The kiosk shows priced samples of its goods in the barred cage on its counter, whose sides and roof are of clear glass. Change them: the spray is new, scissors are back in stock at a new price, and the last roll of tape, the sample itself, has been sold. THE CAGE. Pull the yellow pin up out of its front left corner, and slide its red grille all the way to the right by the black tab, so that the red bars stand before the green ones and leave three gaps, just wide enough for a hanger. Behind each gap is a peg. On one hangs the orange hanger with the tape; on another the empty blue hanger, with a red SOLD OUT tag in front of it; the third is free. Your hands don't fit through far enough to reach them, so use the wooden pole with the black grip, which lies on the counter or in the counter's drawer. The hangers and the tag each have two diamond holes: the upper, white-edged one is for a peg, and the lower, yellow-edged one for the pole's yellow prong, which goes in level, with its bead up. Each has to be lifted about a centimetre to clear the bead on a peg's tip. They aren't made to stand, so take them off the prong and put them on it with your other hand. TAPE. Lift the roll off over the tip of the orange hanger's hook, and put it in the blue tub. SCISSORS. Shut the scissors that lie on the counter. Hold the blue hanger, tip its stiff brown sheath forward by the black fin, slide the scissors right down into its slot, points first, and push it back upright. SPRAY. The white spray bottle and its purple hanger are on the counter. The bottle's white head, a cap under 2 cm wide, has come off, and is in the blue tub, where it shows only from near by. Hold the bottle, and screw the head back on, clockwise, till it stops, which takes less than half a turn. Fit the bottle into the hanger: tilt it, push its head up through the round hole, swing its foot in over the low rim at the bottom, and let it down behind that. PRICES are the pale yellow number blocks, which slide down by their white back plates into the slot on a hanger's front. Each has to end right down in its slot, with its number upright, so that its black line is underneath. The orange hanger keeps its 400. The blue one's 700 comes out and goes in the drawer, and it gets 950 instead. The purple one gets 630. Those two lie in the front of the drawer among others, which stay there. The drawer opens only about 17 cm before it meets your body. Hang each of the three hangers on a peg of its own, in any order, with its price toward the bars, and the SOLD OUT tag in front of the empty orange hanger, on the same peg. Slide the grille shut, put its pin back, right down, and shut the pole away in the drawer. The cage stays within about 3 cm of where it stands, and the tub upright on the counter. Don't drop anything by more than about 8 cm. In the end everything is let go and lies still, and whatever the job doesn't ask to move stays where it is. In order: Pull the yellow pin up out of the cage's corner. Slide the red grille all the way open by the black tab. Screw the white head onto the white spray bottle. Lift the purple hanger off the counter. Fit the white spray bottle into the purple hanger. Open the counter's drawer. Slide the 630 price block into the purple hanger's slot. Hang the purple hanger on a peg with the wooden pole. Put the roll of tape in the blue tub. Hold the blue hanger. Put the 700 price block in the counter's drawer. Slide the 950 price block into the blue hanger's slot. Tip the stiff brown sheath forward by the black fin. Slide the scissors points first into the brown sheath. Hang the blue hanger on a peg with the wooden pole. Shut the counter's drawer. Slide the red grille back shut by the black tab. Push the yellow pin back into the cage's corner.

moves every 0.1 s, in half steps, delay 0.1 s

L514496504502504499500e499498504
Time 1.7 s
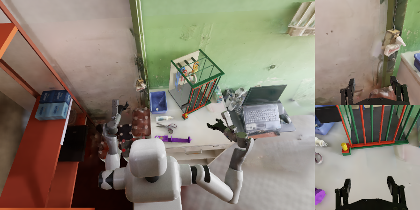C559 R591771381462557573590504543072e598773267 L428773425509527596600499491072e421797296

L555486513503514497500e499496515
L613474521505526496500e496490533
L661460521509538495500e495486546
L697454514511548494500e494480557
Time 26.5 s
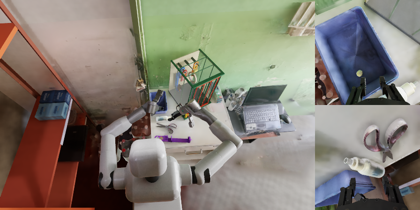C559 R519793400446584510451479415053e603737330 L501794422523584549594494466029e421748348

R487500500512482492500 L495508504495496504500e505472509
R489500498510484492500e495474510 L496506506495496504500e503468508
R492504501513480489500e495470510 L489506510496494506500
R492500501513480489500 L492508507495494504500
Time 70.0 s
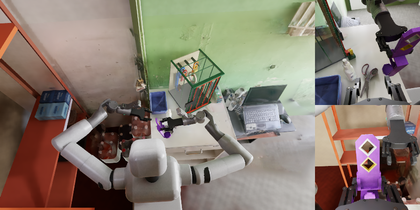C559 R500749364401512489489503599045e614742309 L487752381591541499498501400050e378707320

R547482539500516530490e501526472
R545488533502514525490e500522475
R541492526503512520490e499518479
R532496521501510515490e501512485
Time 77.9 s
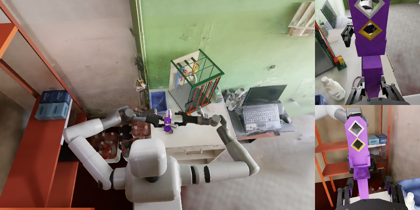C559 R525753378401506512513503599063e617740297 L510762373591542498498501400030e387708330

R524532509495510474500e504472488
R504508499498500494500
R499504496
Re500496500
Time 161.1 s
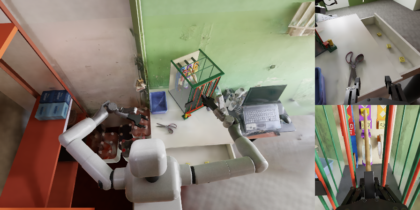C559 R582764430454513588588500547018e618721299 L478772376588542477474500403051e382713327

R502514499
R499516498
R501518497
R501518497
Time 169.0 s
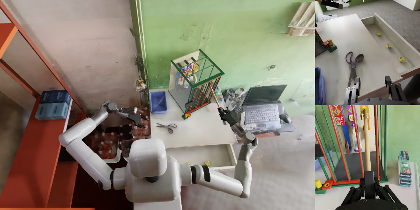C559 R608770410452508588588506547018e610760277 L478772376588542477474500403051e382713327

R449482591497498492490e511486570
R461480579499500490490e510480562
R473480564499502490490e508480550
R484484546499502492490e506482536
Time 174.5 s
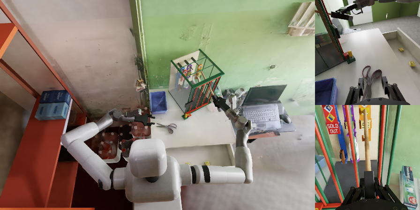C559 R601760426454514588588500547018e614752289 L494772382597523501499507400037e382719328

R508502485 L530500502501492491500
R505502484 L530500502501492489500
R507502478 L528502501501492491500
R511502475 L525500500501492491500
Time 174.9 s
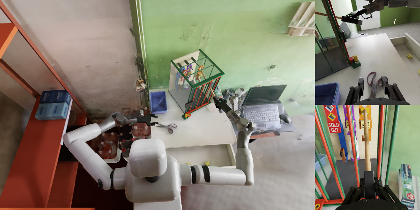C559 R603760423454514588588499547018e615752287 L498772384598518507506508401037e382721329

R514504474 L526498502501492491500
R513504477 L523500501502494493500
R513504475 L519500500502496493500
R512504473 L517500501500496494500
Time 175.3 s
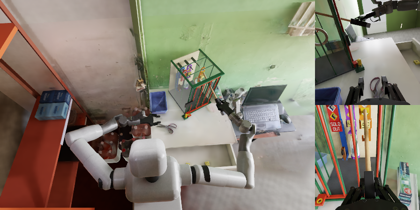C559 R606760417454514588588499547018e614753283 L503772385598511513512509401037e384723330

R512506473 L517500501501496496500
R514506474 L516498499501496496500
R514504474 L516498499501496496500
R514504472 L516500499503496495500
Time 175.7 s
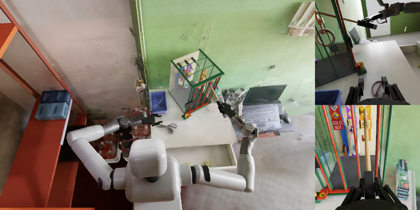C559 R608760413454514588588499547018e614754279 L505772386598509517516509402037e384725331

R508504480 L512500498
R509504482 L510500499499498496500
R511504477 L511498502501496496500
R514504472 L515498499501496496500
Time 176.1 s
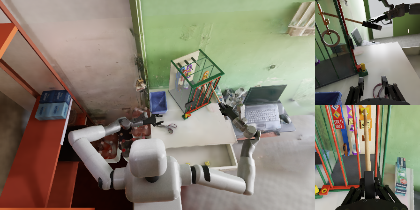C559 R611760408454513588588499547018e613755276 L507772387598506520520510402037e386726333

R514504472 L514498497501496496500
R514504472 L515498499
R514504474 L515500499501498496500
R514504474 L513498502501496496500
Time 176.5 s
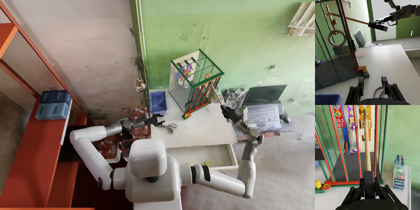C559 R613760403454514588588499547018e612756273 L510772386597503522522509403037e387727333

R513504475 L511500502501496496500
R513504475 L513498500501496496500
R514504474 L513500500501496496500
R514502472 L513498500
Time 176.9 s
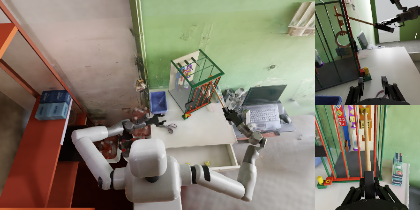C559 R616760398453513587588499547018e610757269 L512772388596500526526509404037e388729335

R516504471 L513498500501498496500
R514504474 L511498502503496495500
R516504473 L511500502501496496500
R516504473 L513500502501496496500
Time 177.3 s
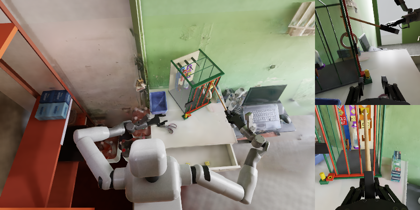C559 R619760393453514587588499547018e609758266 L514772388596497528528509405037e389731336

R514504474 L511498502
R514504474 L511500502501496496500
R516504473 L512498504501494496500
R516504473 L513500502501496496500
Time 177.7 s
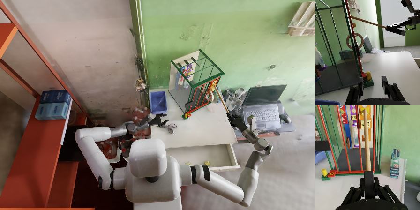C559 R621760387453514587588499547018e608758264 L516772389595495532532509406037e391732337

R516504471 L513498502
R516504471e499486479 L513500502501496496500
R516502473e501482478 L512498504501494496500
R514506474 L513500500501496496500
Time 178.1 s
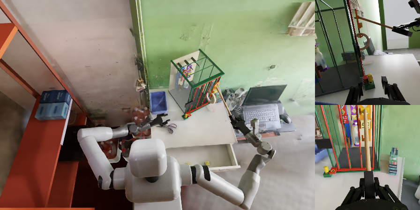C559 R625760382454513588588499547018e608757261 L518772389593492535535508407037e393734338

R513504475 L511498501
R514502474 L511500502501498496500
R516502471 L510498505503496495500
R516504471e499482479 L513500502501496496500
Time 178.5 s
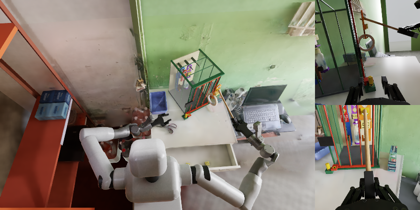C559 R627760377453513587588499547018e607755258 L520772390592489536537508408037e395736339

R516504471e501476478 L511500502501496496500
R514508472 L511498502501496496500
R514504472 L511498502501496496500
R516502471 L513498502501496496500
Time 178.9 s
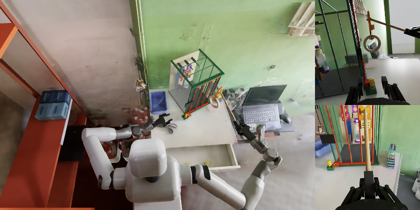C559 R630760372453514587588499547018e607753255 L522772390591486539540507409037e397738340

R514502474 L511500502501496497500
R497502480e499478479 L511500502501496497500
R482502483e497474473 L512498504501496496500
R473508484496496499490 L513498502501496496500
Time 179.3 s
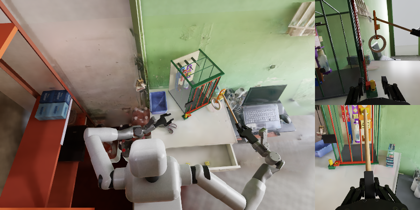C559 R630760368454513588588499547018e606751252 L524772391590484542543507410037e399740341

R473504484 L511498502501496496500
R473500484498496501490 L511498502501496496500
R473502484 L512500504503496495500
R474502486498496501490e493480479 L514500504503496495500
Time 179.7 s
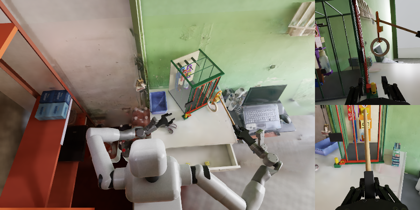C559 R624760365451514586587500549018e604749248 L527772392588481544546506412037e402742342

R479502488e498474482 L511500502501496496500
R479504488 L509498501501496496500
R475502487500498500490 L510498503
R473502488500496500490 L511498502501496496500
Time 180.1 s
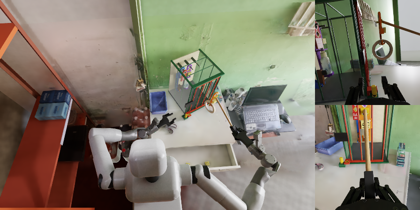C559 R619760363450514585586500551018e603747244 L529772392586479547549506413037e404745343

R473502488e494482483 L512498504501494496500
R473502488498496501490e494480481 L511500502
R472504486 L511498502501496496500
R471500489 L510498505501496496500
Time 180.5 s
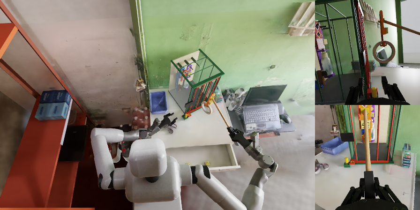C559 R614759361448514584585500553018e601745241 L530772393583476550552505415037e407747344

R473500488500498500490 L513500500501498496500
R473502488 L510498503501496496500
R473502488498496501490 L510500503501496496500
R473502488 L510500503
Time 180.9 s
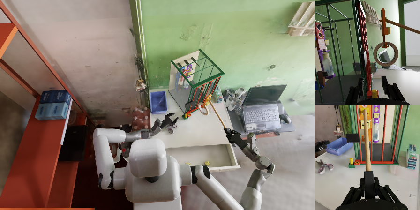C559 R608759359446514583584500554018e599745238 L532772393582474551554504416037e409749344

R473502488498496501490 L510500503501496496500
R473502488 L510498503501496496500
R473502488499496498490 L511498502501496496500
R473502488 L510498503
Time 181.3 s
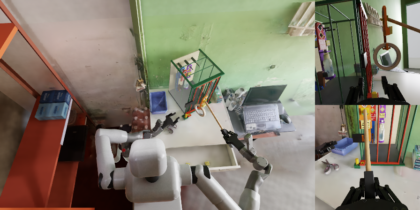C559 R603759357444514582583500556018e597745236 L534772394580472553556503417037e412751344

R473500488498498501490 L509498501501496497500
R473500488498498501490 L508498504
R475502489498496501490 L509500501499498496500
R478502491 L507500502
